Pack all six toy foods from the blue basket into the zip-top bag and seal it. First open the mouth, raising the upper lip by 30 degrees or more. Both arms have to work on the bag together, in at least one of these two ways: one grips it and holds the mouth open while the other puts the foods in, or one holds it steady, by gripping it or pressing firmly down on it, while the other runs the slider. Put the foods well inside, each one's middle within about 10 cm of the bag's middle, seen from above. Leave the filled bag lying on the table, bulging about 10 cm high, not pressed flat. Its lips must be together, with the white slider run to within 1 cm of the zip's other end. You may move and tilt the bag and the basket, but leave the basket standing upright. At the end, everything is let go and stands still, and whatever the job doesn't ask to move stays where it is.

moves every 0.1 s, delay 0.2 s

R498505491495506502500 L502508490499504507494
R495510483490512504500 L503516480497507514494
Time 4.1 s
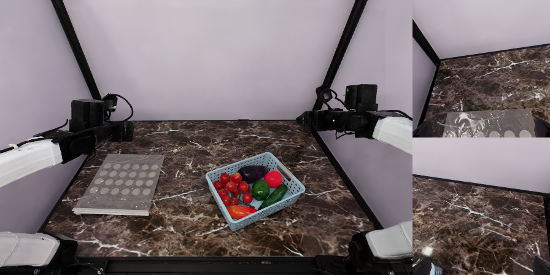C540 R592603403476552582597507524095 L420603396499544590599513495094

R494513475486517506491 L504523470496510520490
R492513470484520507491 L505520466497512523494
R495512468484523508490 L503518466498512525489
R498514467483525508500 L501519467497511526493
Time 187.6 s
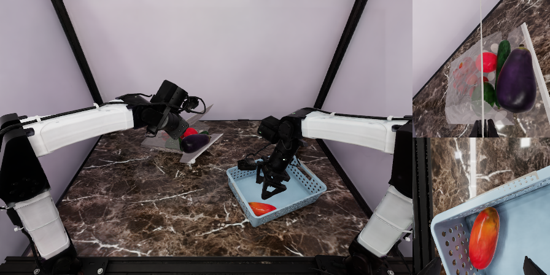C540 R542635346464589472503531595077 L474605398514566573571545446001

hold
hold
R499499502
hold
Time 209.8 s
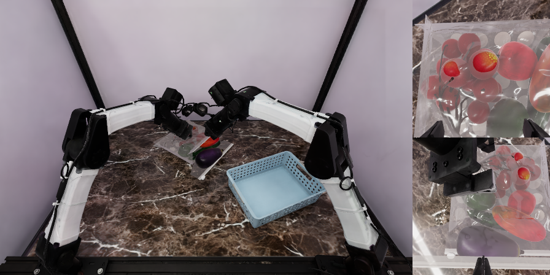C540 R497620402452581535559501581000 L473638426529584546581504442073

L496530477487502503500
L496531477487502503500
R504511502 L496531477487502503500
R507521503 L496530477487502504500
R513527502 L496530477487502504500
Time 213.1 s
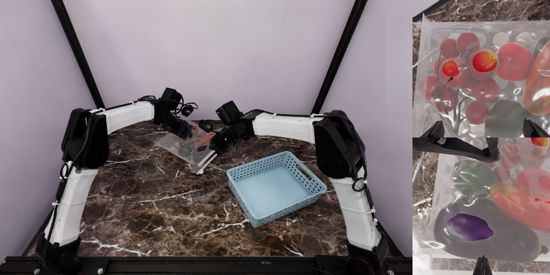C540 R502638401449579535558501581000 L474638426531583546581502442073

R501509498488500482500 L494531478487501505500
R500515495491500486500 L494530478487501505500
R500521494493500489500 L494529478487501505500
R499526496495500491500 L494529479488501505500
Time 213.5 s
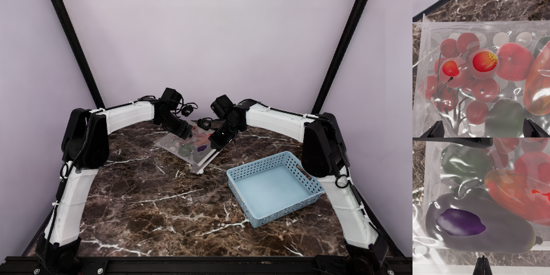C540 R504638402462589526559502580000 L474638426531583546582502442073

R498530498496500492500 L494529479488501505500
R497530498497500493500 L494529479488501505500
R497533498498500493500 L494529479488502505500
R496536499498500493500 L494529479488501505500
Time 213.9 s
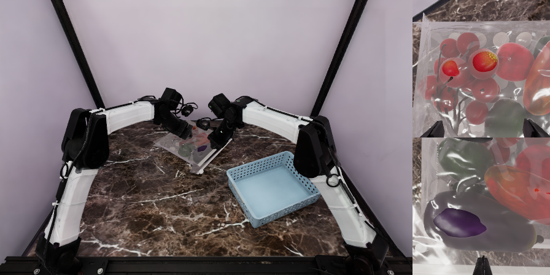C540 R504639402465591523559503580000 L474638426531583546582502442073

R495539500498500493500 L494529479488501505500
R495538500498500493500 L494530479488501505500
R494540500498500494500 L494529479488502505500
R493542501499500494500 L494529479488501505500
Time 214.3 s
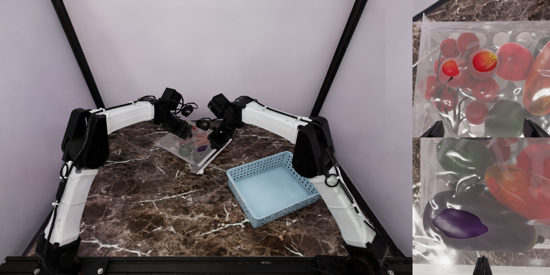C540 R504639402465591523559503580000 L474638426531583546582502442073

R492545502499500494500 L494529479488501505500
R492547502499500494500 L494529479488501505500
R492546502499500494500 L494530479488501505500
R492546502499500494500 L494530479488501505500
R492545502499500494500 L494530479488501505500
R492545502499500494500 L494530479488501505500
R492545502499500494500 L494530479488501505500
R492545502499500494500 L494529479488501505500
R492545502499500494500 L494530479488501505500
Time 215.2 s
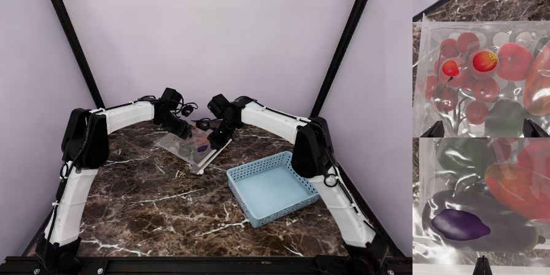C540 R504640402465591522559503580000 L474638426531583546582502442073

R492545502499500494500 L494530479488501505500
R492545502499500494500 L494530479488501505500
R492545502499500494500 L494529479488501505500
R496526500500500496500 L494529479488501505500
R500506497501501498500 L494529479488501505500
R505497497501504501500 L494530479488501505500
R509488497500508504500 L494530479488501505500
R512485497498514508500 L494529479488501505500
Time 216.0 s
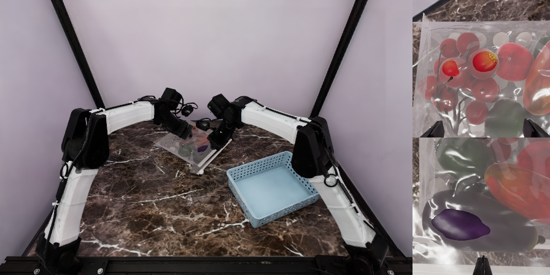C540 R504639402465591523559503580000 L474638426531583546582501442073

R512483500496519513500 L494529479488501505500
R510481505496523518500 L494529479488502505500
R501472513500525523500 L494529479488502505500
R490459519504525528514 L494529478488502505500
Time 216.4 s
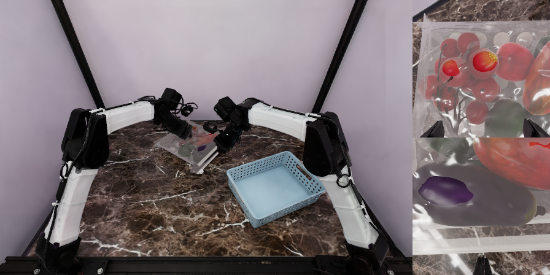C540 R515644398470594519570508571000 L473638426531583546582501443073

R483449522506524532508 L494529478488502505500
R480448524506523533519 L494528478488502505500
R480453523504522534510 L494529478488502505500
R481458524503522533523 L494528478488502505500
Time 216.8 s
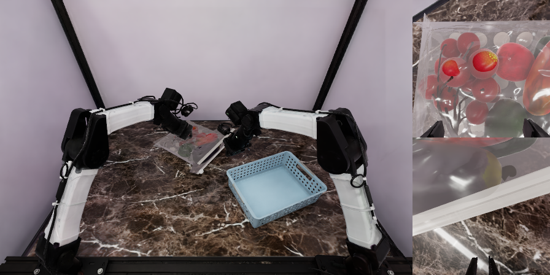C540 R520644398464591522584521551011 L473638426531583546582501443073

R482461523502521533515 L494529478488502505500
R481460524503521533524 L494529478488502505500
R481458524503520534515 L494529478488502505500
R481456525504520534523 L494529478488502505500
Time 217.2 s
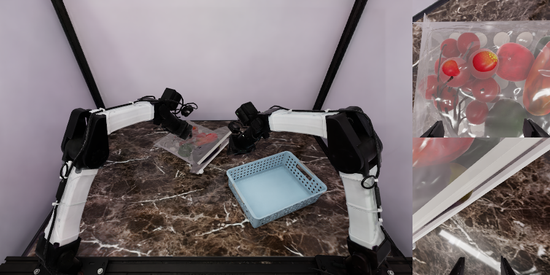C540 R524646400456586526588537528038 L473638426531583546582501443073

R481454526504520534514 L494529478488502505500
R481454526505520533523 L494529478488502505500
R480454526505520533515 L494529478487502505500
R482456526504519534516 L495528478487502505500
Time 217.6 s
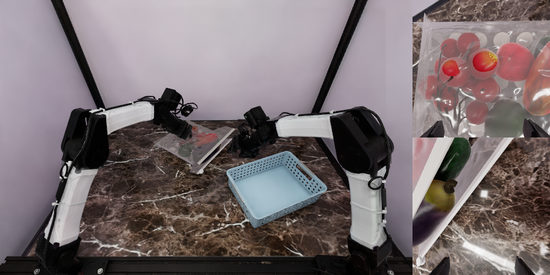C540 R527647402448579531584554505065 L474638426531583546582501443073

R483457528503518534507 L494529478487502505500
R482455526506512529505 L495528479488502505500
R481455525506510528507 L495528479488502505500
R480459521506508527507 L495528479488502505500
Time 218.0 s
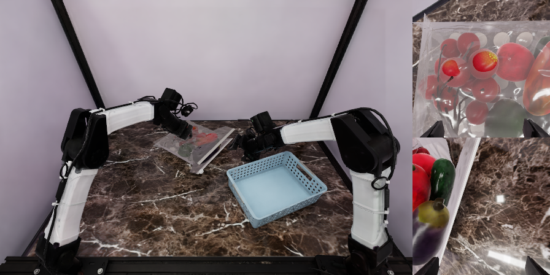C540 R529649406441571539571568483082 L474638426531583546582501443073

R480461520505508526505 L494529478487502505500
R479462518507505522500 L494528478488502505500
R481463519507505521507 L494528478488502505500
R482466518506505521507 L494528478488502505500
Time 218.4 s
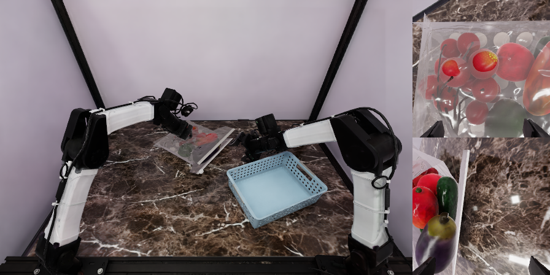C540 R529648408437564543559576473089 L474638426531583546582501443073

R484471517505505522505 L494529478487502505500
R484472517505505521500 L494529478487502505500
R483472515506502518500 L494528478488502505500
R481472513507500514500 L495528478488502505500
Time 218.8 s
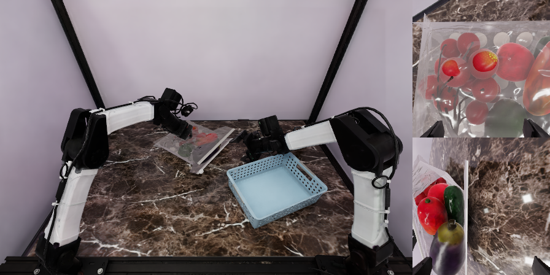C540 R530648409434559547549581467094 L474638426531583546582501443073

R480472512508498512500 L494529478488502505500
R481473511509498510500 L494528478488502505500
R481473510509497510500 L494529478488502505500
R482474510509497509500 L494529478487502505500
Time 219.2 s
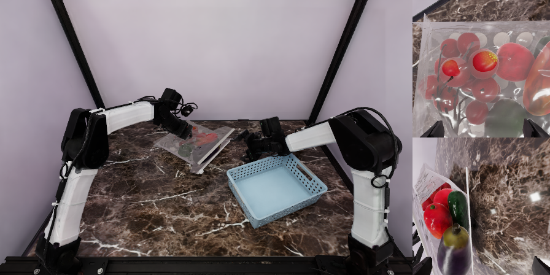C540 R530647410433557548545582465094 L474638426531583546582501443073

R484476510508497508500 L494529478487502505500
R487479509508498506500 L494529478488502505500
R489481509507498505500 L494528479488502505500
R491483508506499504500 L494528478488502506500
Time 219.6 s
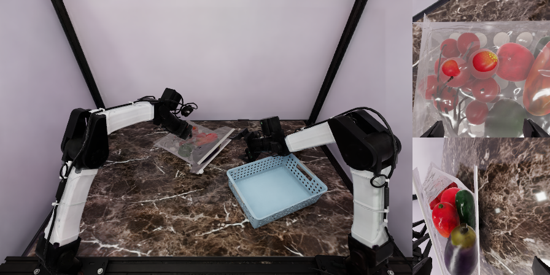C540 R528645411430552548541585468094 L474638426531583546582501443073

R493486506505499502500 L494529478488502506500
R495492503503499501500 L494529478488502505500
R498498500 L494528478487502505500
L494529478487502505500
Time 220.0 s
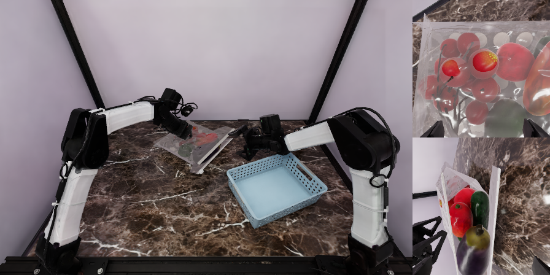C540 R526641413428547550538588472094 L474638426531583546582501443073

R502502499 L494529478487502505500
R502502499 L495528479488502505500
R502502499 L495528479488502505500
R501502499 L495528479488502505500
R501502499 L494528478488502505500
R501502499 L494528478488502506500
R501502499 L494528478488502506500
R501502499 L494529478487502505500
R501501499 L494528478488502505500
L494529478488502505500
R501502499 L494529478488502506500
R494505502501501501500 L494529478487502506500
R486509504502501502500 L494528478487502505500
R479512506503501504500 L494528478488502505500
R475512509504501505500 L495528479488502505500
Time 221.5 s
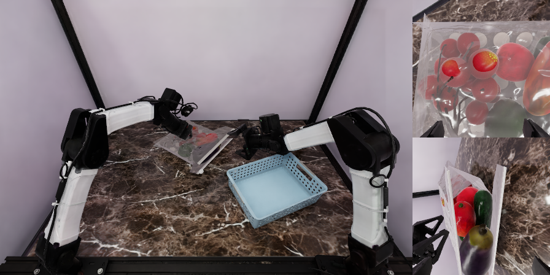C540 R524643413427547549539588473094 L474638426531583546582501443073

R477504514505502506500 L495528479488502505500
R479494519507503507500 L494528478488502506500
R481488522507503508500 L494529478487502506500
R482489521507503508500 L494529478487502506500
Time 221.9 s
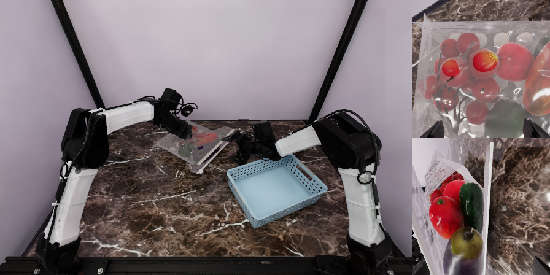C540 R517648414425545548536590474094 L474638426531583546582501443073

R483492519506503507500 L497514483488502505500
R485493517505503506500 L501499488488502505500
R487493514504503505500 L502493490488502505500
R491491512504503504500 L502480492492502503500
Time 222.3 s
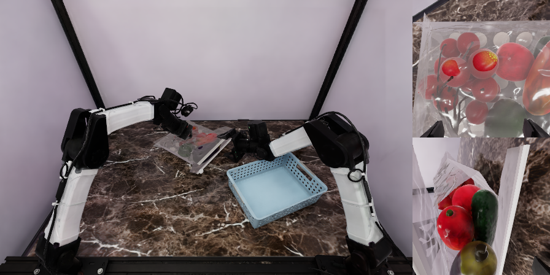C540 R513648418423540550532592477094 L473638426529586542582501442073

R495491510504503503500 L502466493496502501500
R497492508503503503500 L502464494
R497484508503503503500 L499456494503502496500
R497476508503503504500 L493458490504503495500
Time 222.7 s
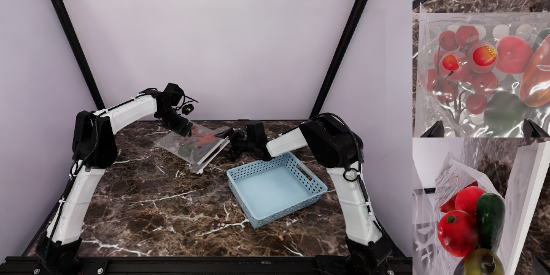C540 R512647419423538551531592478094 L473632426527588539582500442073

R495467509504503505496 L488452487506503494500
R494460509505503505500 L488430489511504491500
R495462508504502505494 L492427496513503490500
R495458508505502505500 L496437502513502491500
